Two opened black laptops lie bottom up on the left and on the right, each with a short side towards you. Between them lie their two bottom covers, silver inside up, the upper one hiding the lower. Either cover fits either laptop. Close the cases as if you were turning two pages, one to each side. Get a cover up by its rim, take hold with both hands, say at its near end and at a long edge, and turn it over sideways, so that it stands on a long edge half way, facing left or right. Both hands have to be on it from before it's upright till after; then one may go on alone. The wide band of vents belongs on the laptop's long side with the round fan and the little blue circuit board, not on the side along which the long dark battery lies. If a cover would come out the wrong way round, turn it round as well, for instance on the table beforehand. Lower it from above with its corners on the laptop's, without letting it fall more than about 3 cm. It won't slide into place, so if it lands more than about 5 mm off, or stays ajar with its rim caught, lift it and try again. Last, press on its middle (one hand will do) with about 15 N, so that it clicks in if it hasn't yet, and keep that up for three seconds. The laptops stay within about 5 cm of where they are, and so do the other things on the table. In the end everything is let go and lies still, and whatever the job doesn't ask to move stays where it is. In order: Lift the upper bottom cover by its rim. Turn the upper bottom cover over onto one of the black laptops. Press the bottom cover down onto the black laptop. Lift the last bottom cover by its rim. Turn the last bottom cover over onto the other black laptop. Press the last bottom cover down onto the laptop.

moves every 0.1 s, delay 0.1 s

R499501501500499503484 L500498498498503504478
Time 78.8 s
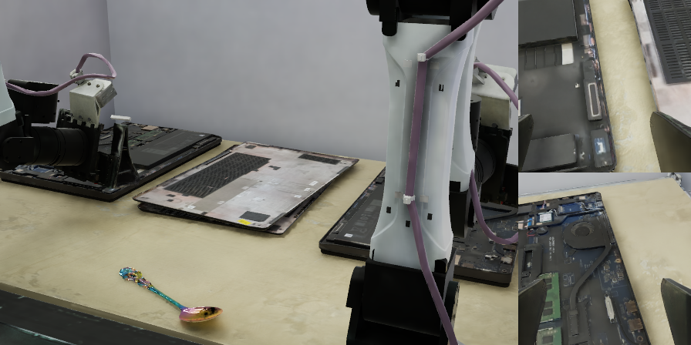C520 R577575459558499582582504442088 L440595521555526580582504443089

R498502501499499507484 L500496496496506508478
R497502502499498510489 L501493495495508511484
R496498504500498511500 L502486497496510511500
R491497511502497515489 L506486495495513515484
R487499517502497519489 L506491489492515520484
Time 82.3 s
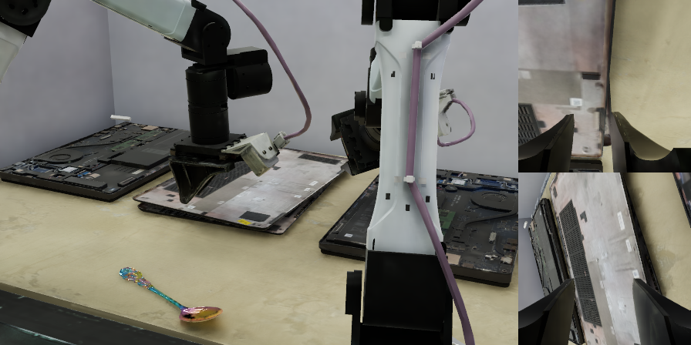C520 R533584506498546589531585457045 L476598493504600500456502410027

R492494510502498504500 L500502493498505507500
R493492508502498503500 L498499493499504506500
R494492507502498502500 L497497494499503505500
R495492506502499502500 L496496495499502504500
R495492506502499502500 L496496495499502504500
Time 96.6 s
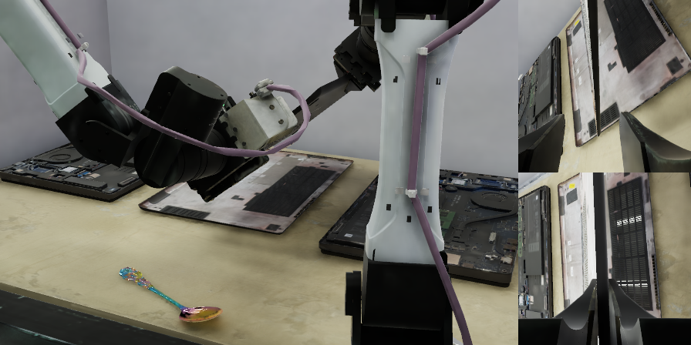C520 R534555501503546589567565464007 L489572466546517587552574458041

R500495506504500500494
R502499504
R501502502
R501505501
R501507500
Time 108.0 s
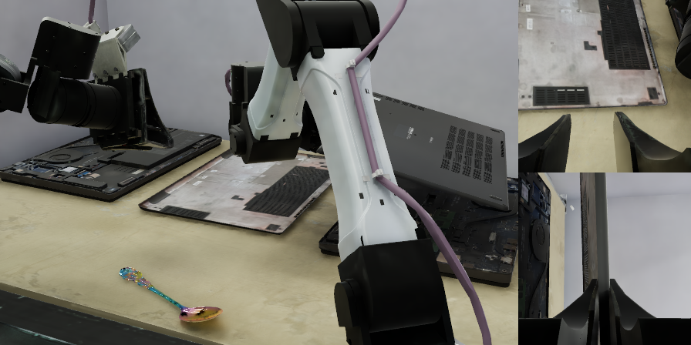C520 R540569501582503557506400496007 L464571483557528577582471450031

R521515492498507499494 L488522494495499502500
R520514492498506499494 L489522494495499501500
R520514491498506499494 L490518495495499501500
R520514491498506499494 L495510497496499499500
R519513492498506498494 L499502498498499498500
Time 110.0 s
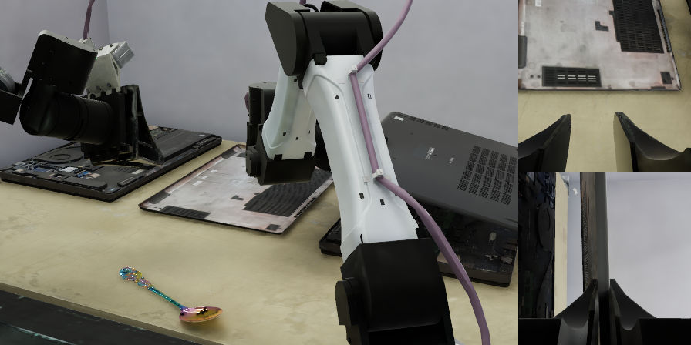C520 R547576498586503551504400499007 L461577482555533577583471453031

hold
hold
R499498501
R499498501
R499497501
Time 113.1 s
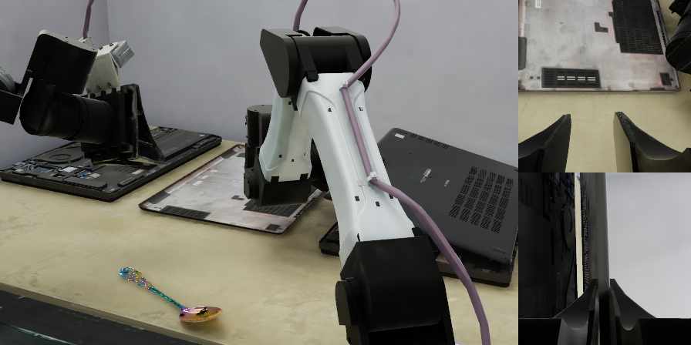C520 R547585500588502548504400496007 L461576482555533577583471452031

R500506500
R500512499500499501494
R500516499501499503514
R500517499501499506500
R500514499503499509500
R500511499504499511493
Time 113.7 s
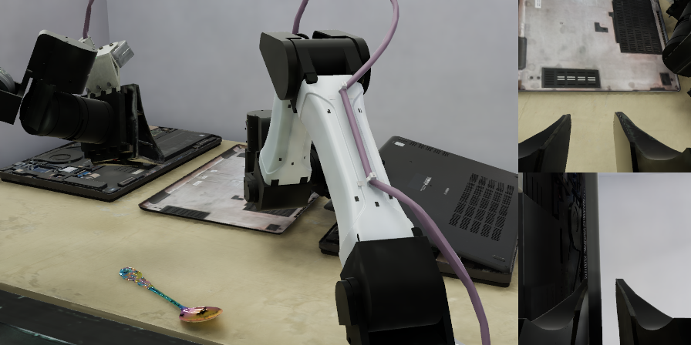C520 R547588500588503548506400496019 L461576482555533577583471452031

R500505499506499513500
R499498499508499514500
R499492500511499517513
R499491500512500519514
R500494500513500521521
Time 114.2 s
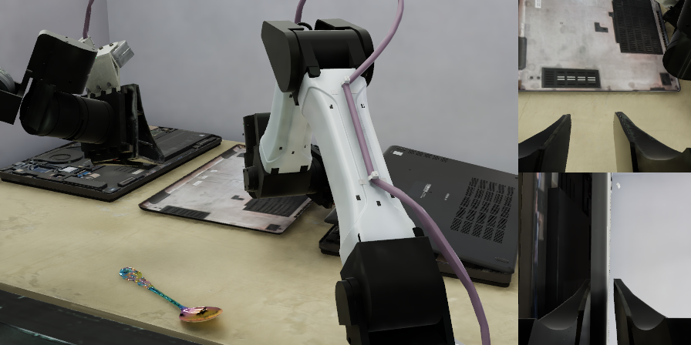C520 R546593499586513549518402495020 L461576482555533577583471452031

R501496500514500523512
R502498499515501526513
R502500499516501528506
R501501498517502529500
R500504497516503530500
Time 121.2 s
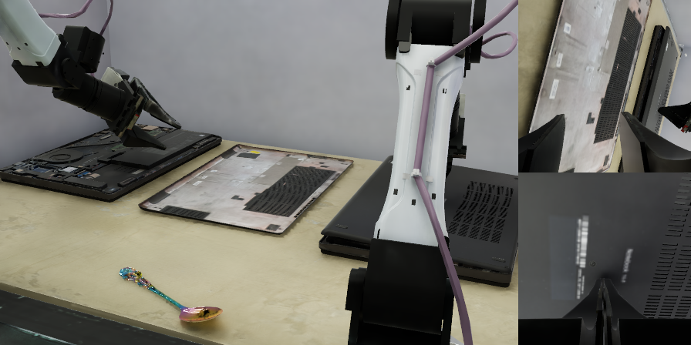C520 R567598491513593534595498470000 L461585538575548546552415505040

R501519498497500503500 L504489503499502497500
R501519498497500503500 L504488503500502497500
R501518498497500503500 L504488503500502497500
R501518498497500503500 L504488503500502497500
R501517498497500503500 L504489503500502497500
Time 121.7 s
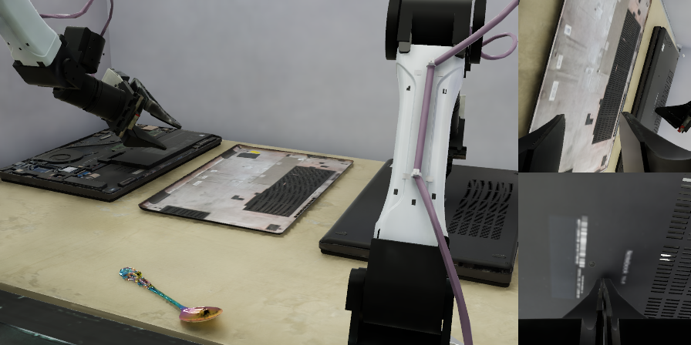C520 R567598491512593533595498470000 L461585539575548545551414506040

R500515498497500502500 L502494501
R500513498 L501498499
R500513498
R500513498
R500513498
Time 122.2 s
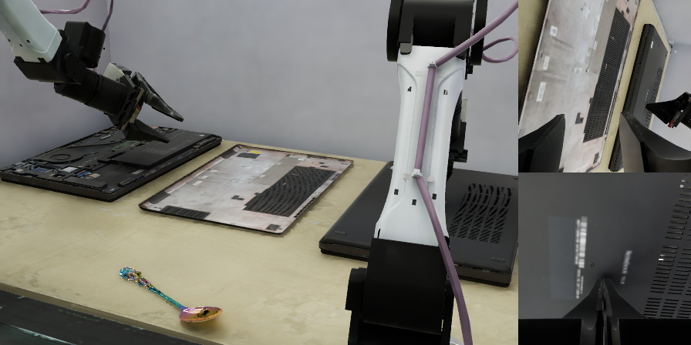C520 R567599491511594533595500470000 L462582539577546544549413506040

R500513498
R499519496496500502500
R499524495495500502500
R498527494494500502500
R498530493494500502500
R497533492493500502500
R497536491493500502500
R497539490492500502500
R496542489492500503500
R496543489491500503500
R496542489491500503500
R496542489491500503500
R496542489491500503500
R496542489492500503500
R496542489492500503500
R496542489492500503500
R496542489492500503500
R496542489492500503500
R496542489492500503500
R496542489492500503500
R496542489492500503500
R496542489492500503500
R496542489492500503500
R496542489492500503500
R496542489492500503500
R496542489492500503500
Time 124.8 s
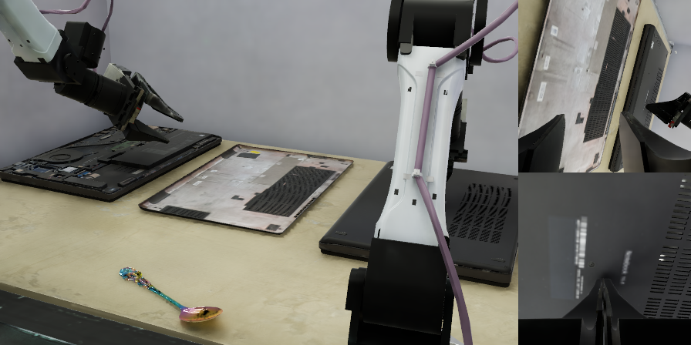C520 R567599491511594533595500470000 L462582539577546544549413506040

R496542489492500503500
R496542489492500503500
R496542489492500503500
R496542489492500503500
R496542489492500503500
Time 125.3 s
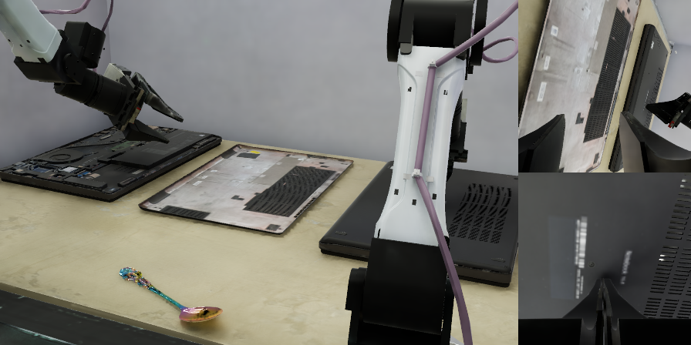C520 R567599491511594533595500470000 L462582539577546544549413506040

R496542489492500503500
R496542489492500503500
R496542489492500503500
R496542489492500503500
R496542489492500503500
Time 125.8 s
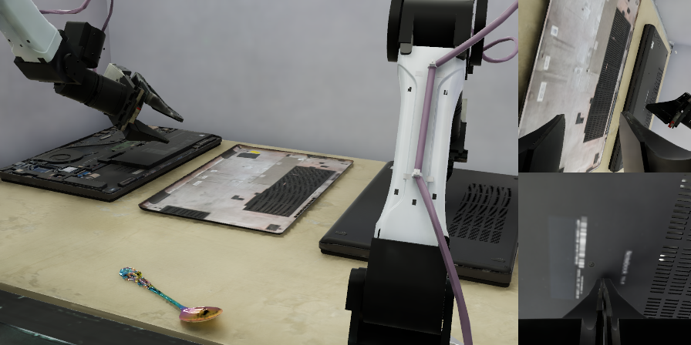C520 R567599491511594533595500470000 L462582539577546544549413506040

R496542489492500503500
R496542489492500503500
R496542489492500503500
R496542489492500503500
R496542489491500503500
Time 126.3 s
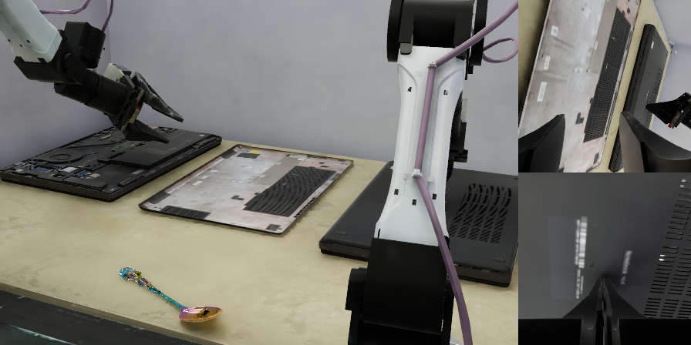C520 R567599491511594533595500470000 L462582539577546544549413506040

R496542489492500503500
R496542489492500503500
R496542489492500503500
R496542489492500503500
R496542489492500503500
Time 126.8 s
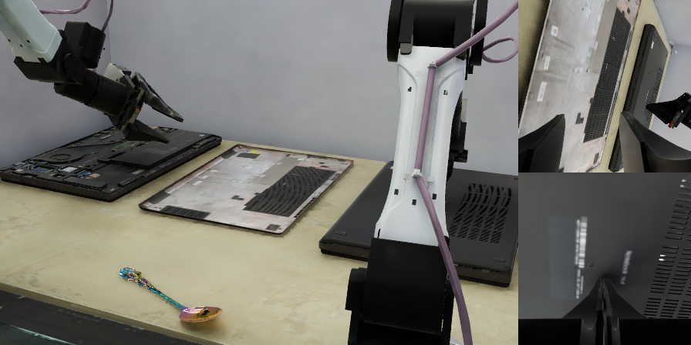C520 R567599491511594533595500470000 L462582539577546544549413506040

R496542489492500503500
R496542489492500503500
R497521491493497502514
R497499492495494501505
R493482492494488500512
R491466491493483498500
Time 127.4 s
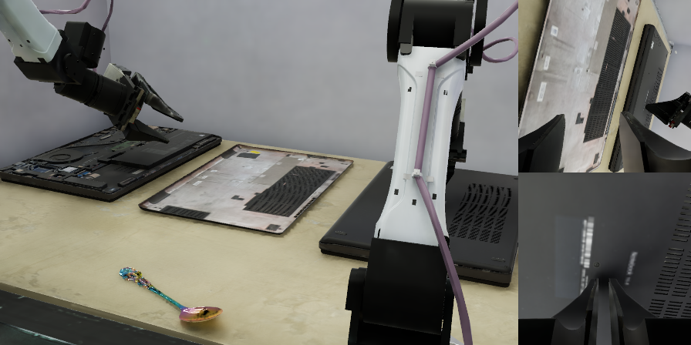C520 R567599491509594533596501473007 L462582539577546544549413506040

R474456493494478498514
R460451496496475497507
R446461493495474498511
R440466491495475499507
R447465492498478499505
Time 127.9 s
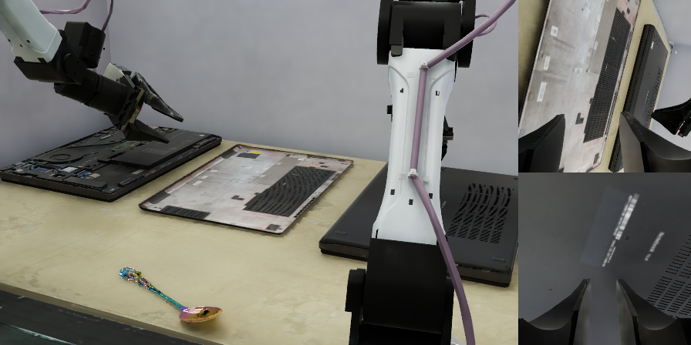C520 R558592490504596526600496497022 L462582539577546544549413506040

R453465494500479498500
R455466495501478498500
R464466497503482498500
R460471496502480498500
R458475495501478499500
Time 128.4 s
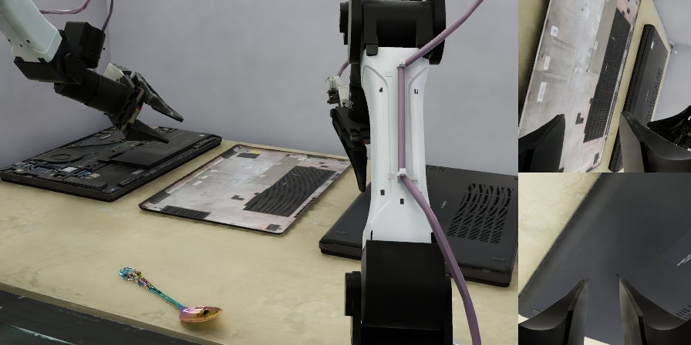C520 R541592488499598520597496523025 L462582539577546544549413506040

R469475495501483499500
R464479493500481499500
R462482493499479499500
R455486492498476499500
R450489492497473499500
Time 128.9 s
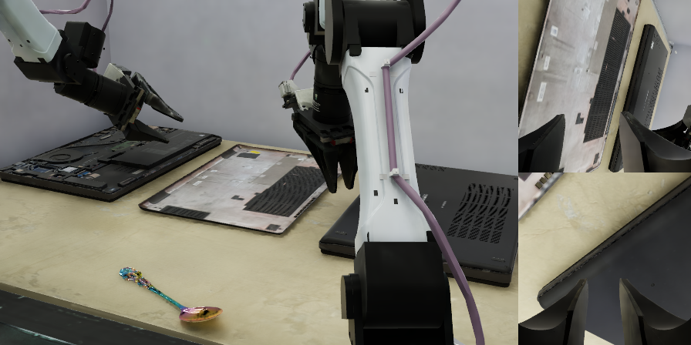C520 R529591488497598517590495544025 L462582539577546544549413506040

R448494492496472499500
R450498491495472499500
R452503489493473498500
R453503489493473498500
R466498491495480499500
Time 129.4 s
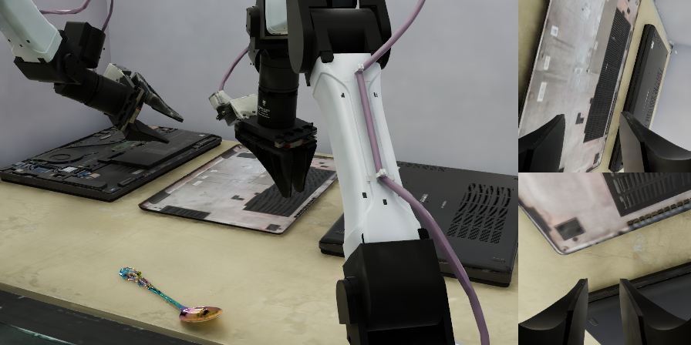C520 R510594487494599512570495571025 L462582539577546544549413506040

R469498492496482499500
R474497492496485500500
R474498495497485500500
R480497494497489500500
R480498491497490500500
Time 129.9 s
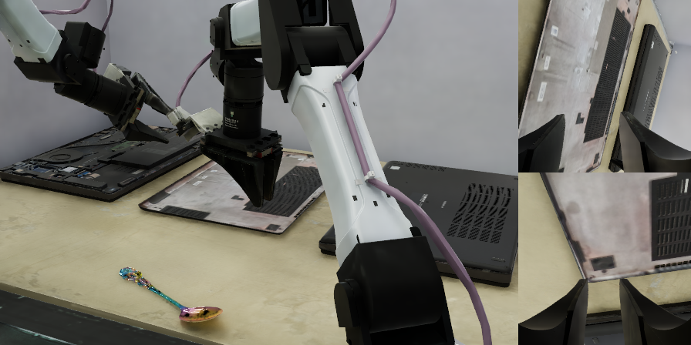C520 R500597487494600508554497584025 L462582539577546544549413506040

R483498491497492500500
R484497493497493500500
R485498493497494500500
R486497493497494500500
R487496492497495500500
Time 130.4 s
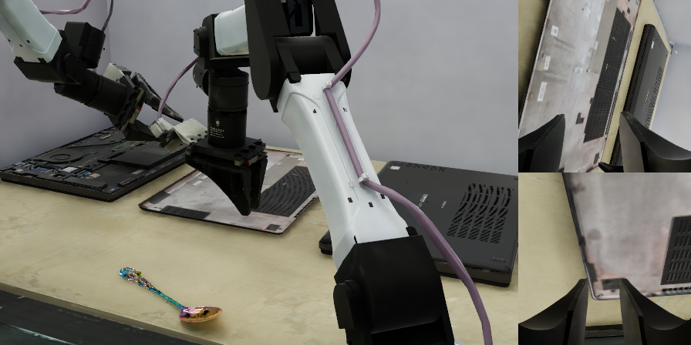C520 R495600487494600505547498588025 L462582539577546544549413506040

R487495492498495501500
R487495493498495501500
R489494493498496501500
R491494493498497501500
R492493494498497501500
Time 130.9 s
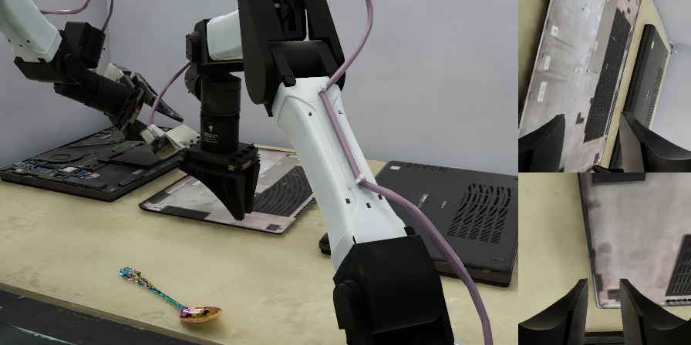C520 R493602486495600504543499590025 L462582539577546544549413506040

R493491494
R493490494
R493490494
R494491494
R495493495
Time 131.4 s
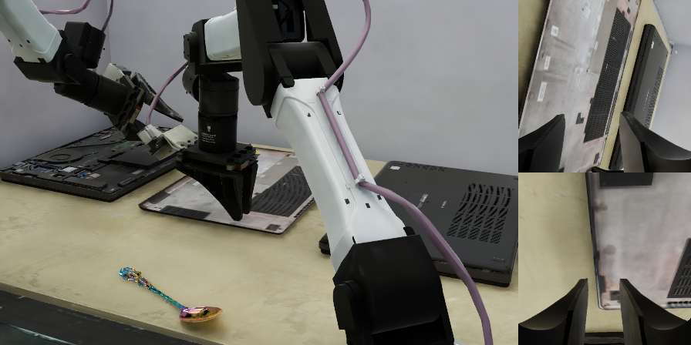C520 R492601486494600503542500591025 L462582539577546544549413506040

R499496496
R501496499
R501497501
R501497502
R501498502
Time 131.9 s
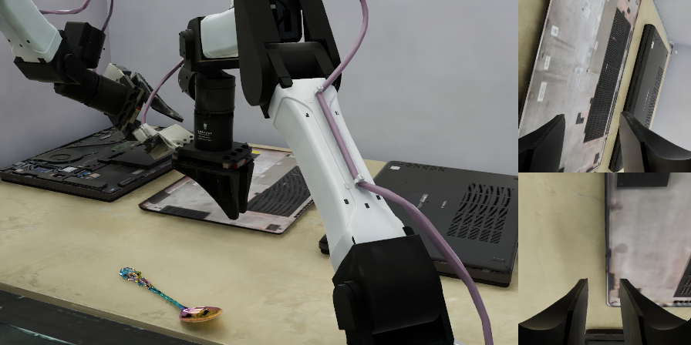C520 R491600484494600501541502591025 L462583539577546544549413506040

R501498502
R501498502
R501498502
R500498502
R500498502
R500498502
R500498502
R499498502
R499498501
R500498501
R500498502
R500498501
R499501502
R499504503
R499506504501501500500
R499508504
R499511503
R499512502
R500514500
R501517498
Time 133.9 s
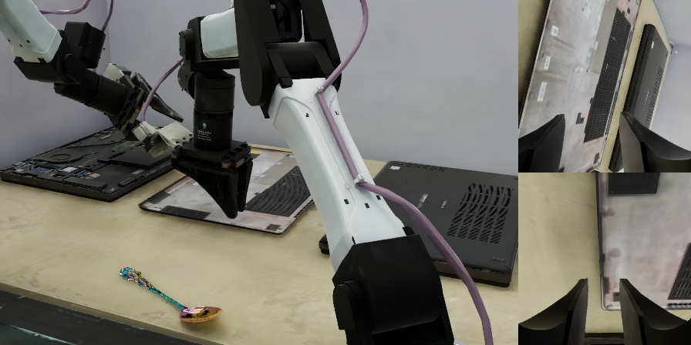C520 R490601486493600503541500591025 L462583539577546544549413506040

R502519497
R502521496
R502521496
R502522496
R503523494497500498500
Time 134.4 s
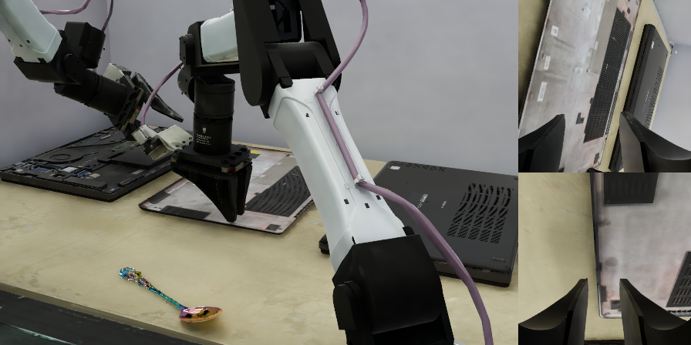C520 R490603486492600504541499591025 L462583539577546544549413506040

R503523494497500498500
R503521493497500498500
R503516495497501498475
R503514496498501498475
R500500500500500500485
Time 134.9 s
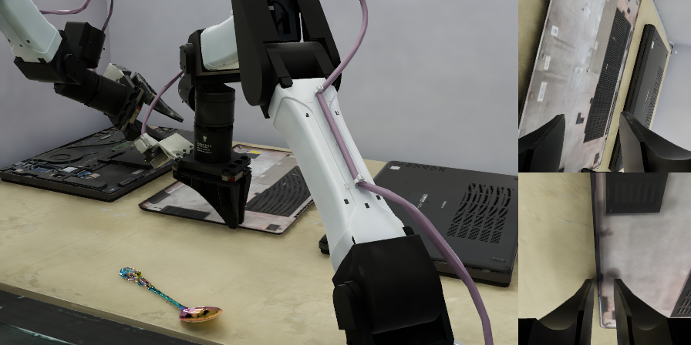C520 R490605486493600504541499591009 L462583539577546544549413506040

hold
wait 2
R503492496499501499499
R505483493498501498499
R506474490499501497499
R507464488499501496499
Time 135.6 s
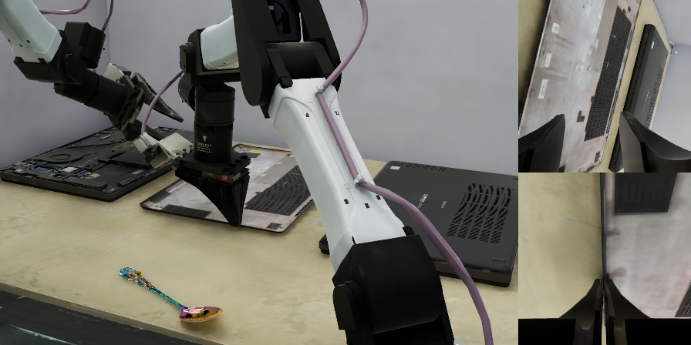C520 R490605485493600503541500591002 L462583539577546544549413506040

R507458487501501496499 L502504502500499496500
R506453489503501496499 L505509503499498493500
R503461493505501497499 L505509502498498493500
R503463495506501497499 L507508502497498491500
R503467497506502496499 L507501503499498490500
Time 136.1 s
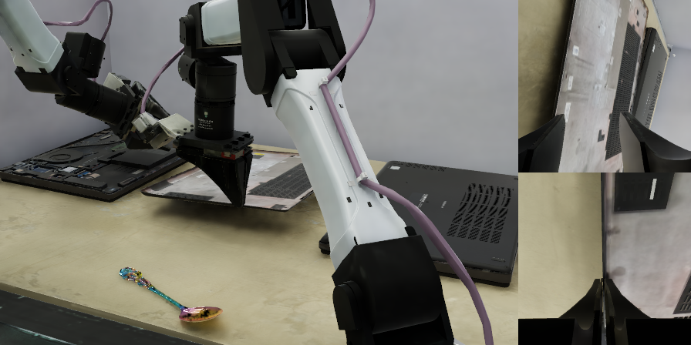C520 R491594481494600501540501591002 L462587539577545545546412508040

R504470496505502496498 L508498504500498489500
R505475497504502496498 L507498502499499491500
R504475499505502496498 L506500501499499493500
R503475501506502497498 L505501500498500494500
R503475502506502497498 L504503499498500495500
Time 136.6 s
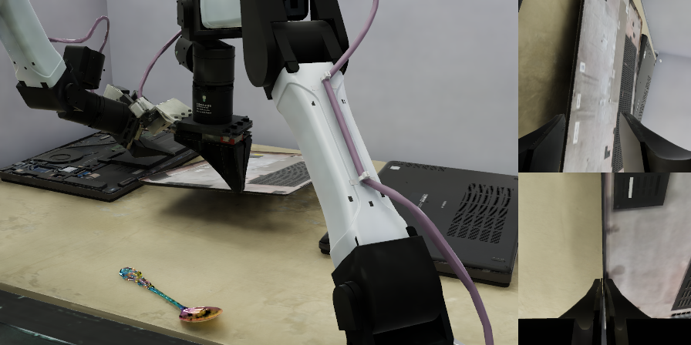C520 R491589479495600502540500592002 L463589541579539547539409510040

R502475502507502497498 L504506497497500496500
R502474503507502497498 L503506497497500496500
R502475503507502497498 L504506497497501496500
R502476503507502498498 L504504497497501497500
R503480503506502498498 L504502497498501497500
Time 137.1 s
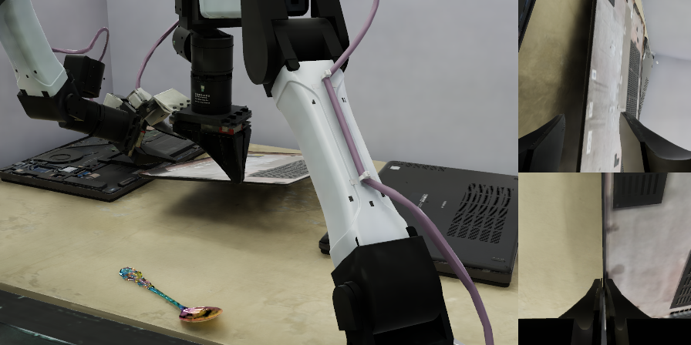C520 R491585479495600504540499592003 L464592541579538547537408513040

R503482503506502498498 L503499497498501497500
R503485503505502497498 L503497497
R503486503505502497498 L503498497
R503487503505502497498 L503499497
R503488503505502497498 L503499497
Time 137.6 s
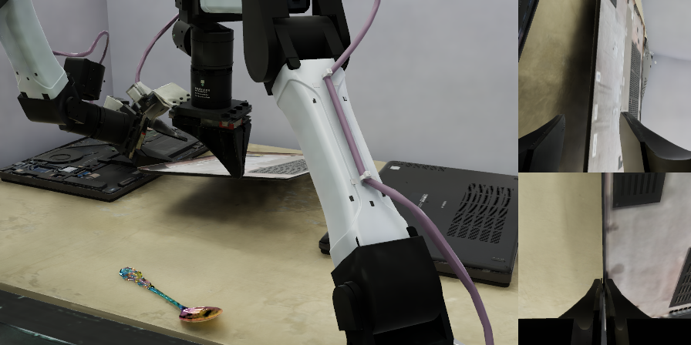C520 R491583479495600505540498592003 L464592541580538547536408513040

R502488503505502498498 L503499497
R502490503504502499498 L502499498
R501494503503501499498 L502500498
R501499502 L501500499
R500502501
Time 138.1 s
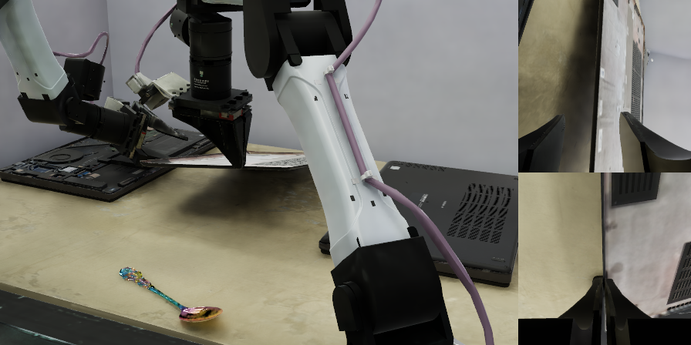C520 R492579479498600509541493591003 L464592540581537546534407514040

R499503501
R499503501
R499503500
R499503500
R499503500
R499503500
R499503500
R499503500
R499503500
R499503500
R499503500
R500503500
R500503499
R500503499
R500503499 L511500499499500498500
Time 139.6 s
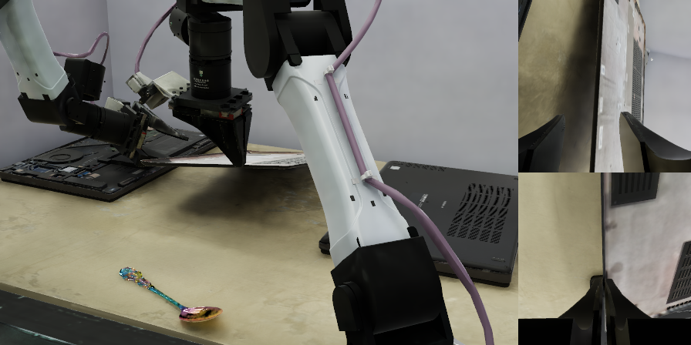C520 R492579480498599510541491591003 L464592540581537546534407514040

R500503499 L522499498498500496500
R500502498 L529500497497500494500
R500502498 L529497500498499494500
R500502498 L523492507500497494500
R500502498 L517488511502497495500
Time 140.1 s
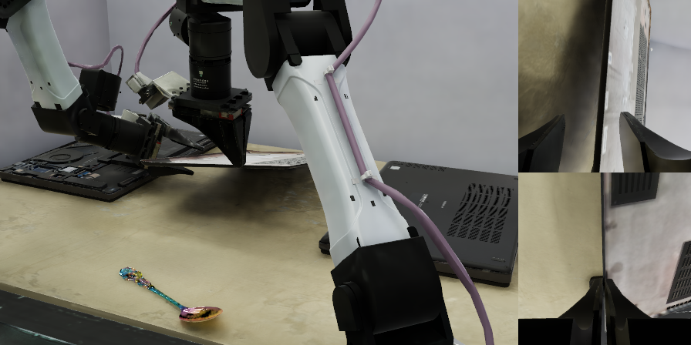C520 R492579480498599511541491591003 L472596535583537541532407519040

R500502498 L515486512503497496500
R501502498 L513487511504497497500
R501502498 L512488510503497497500
R501502498 L511490509503498497500
L511491509503498498500
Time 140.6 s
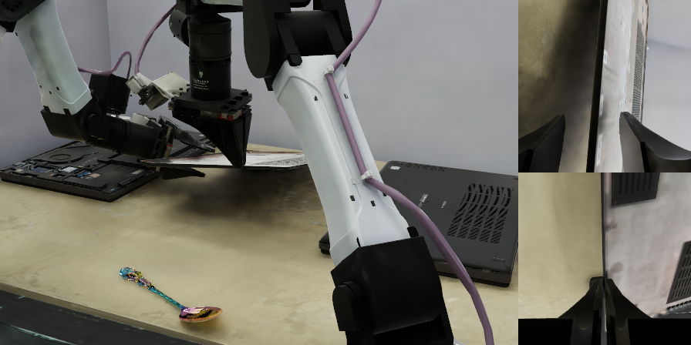C520 R492580480498599511541491591003 L477596534584536541530407519040

L511491510503498498500
L509489511503498498460
L507487512503498497460
L504487512504497498474
L499500507499497501495
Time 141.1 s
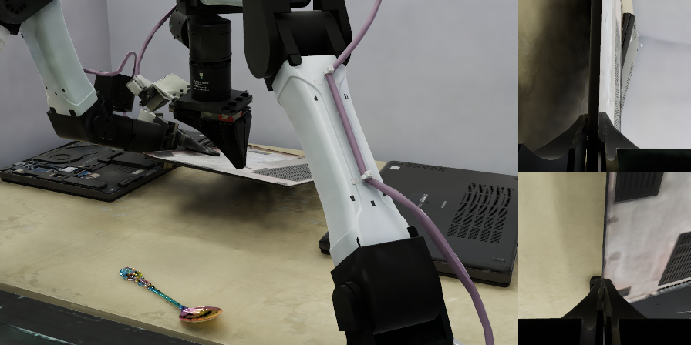C520 R492580480498599510541491591000 L480594535586532541528405515006

L499500506498497501495
L500500506498497501495
L500500506498497501495
L500500506499497501495
L500500505
L499500505
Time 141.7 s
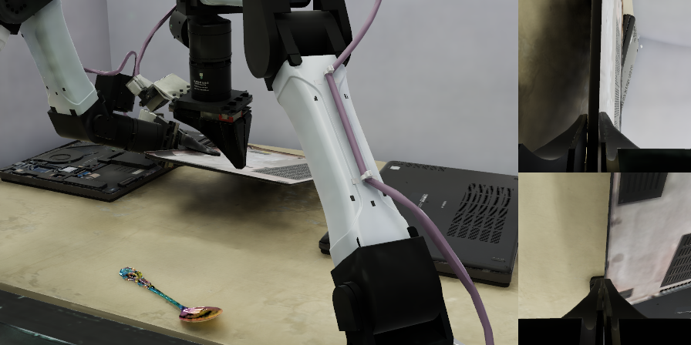C520 R492580480498599510541491591000 L480594535585532541528405516007

L499500504
L498500504
L498500503
L498500502
L498501502
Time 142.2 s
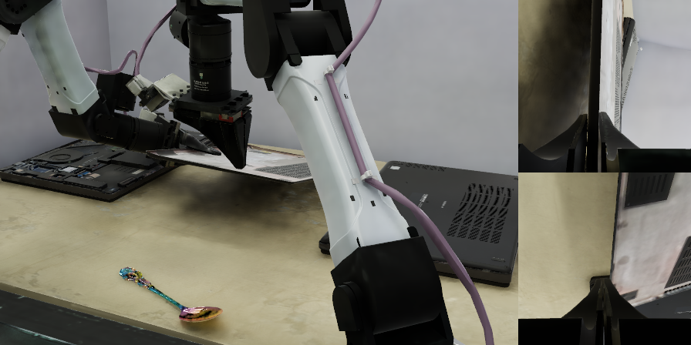C520 R492580480498599510541491591000 L480594535585533542528406517007

L498500502
L498500502
L498500502
L498500501
hold
R499497500 L499499500499500499494
R498494498501501500500 L500497500499499498494
R494490498507503500514 L501492502501499496494
R490488498512505499512 L502487503503499494494
R487484489518509499524 L501483502508500493494
R484477485525512500513 L502479498513501491494
R486476487529515501512 L502476494517503491494
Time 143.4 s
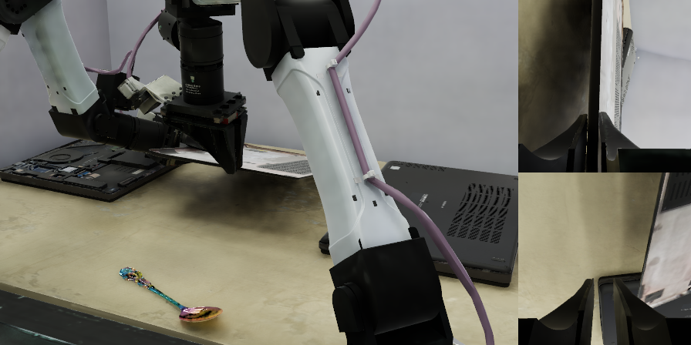C520 R489580475500599515543486589020 L480594538582533546527405518007

R488477495532516502500 L503472491519505491494
R490483504533517502505 L505468490520507494495
R493489506533518501500 L506464490520508496495
R494491506533518501505 L506459489520508500495
R494488506534518501500 L507453487520509503495
